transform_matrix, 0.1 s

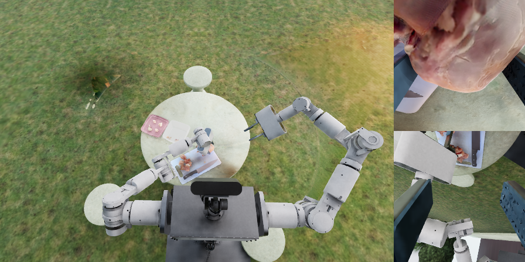R 435 -216 344, -13 68 -72, -88 -42 -24, 51. L 487 -13 51, 12 -25 -96, 91 -35 20, 65. Camera -121 42 1355, 50 3 -87, 2 -100 -2
right matrix: 0.460 -0.879 -0.127 0.435 -0.604 -0.415 0.680 -0.216 -0.650 -0.236 -0.722 0.344; gripper: 0.051
left matrix: 0.387 0.915 0.117 0.487 0.903 -0.350 -0.248 -0.013 -0.186 0.201 -0.962 0.051; gripper: 0.065

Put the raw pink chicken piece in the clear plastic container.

right matrix: 0.460 -0.879 -0.127 0.435 -0.605 -0.415 0.680 -0.216 -0.650 -0.236 -0.722 0.344; gripper: 0.050
left matrix: 0.306 0.941 0.145 0.531 0.936 -0.269 -0.228 0.054 -0.176 0.206 -0.963 0.101; gripper: 0.024
